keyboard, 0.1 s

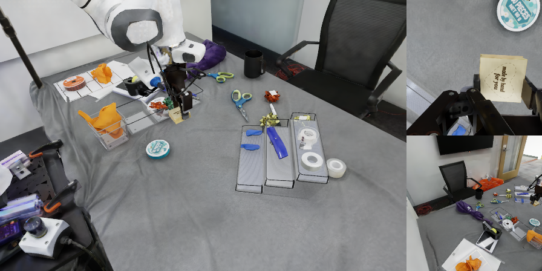R -96 475 628, 3 100 -4, -51 5 86, 50. Camera 632, -4 68 74, 100 6 0

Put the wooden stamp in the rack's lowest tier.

> d12 f3 s8 e2 x39
